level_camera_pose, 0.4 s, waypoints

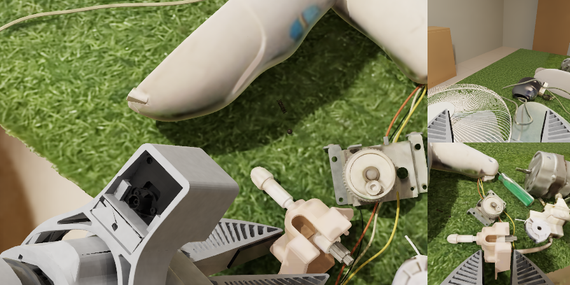R 41 768 200, 59 75 30, 64 -22 -74, 37. L -323 602 643, 94 34 1, 1 -1 -100, 119. Camera 796, -1 94 35, 100 1 0
R510692300559575530564478426037 L419650411594534501501499400119

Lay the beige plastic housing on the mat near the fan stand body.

R511692300560575529564477427050
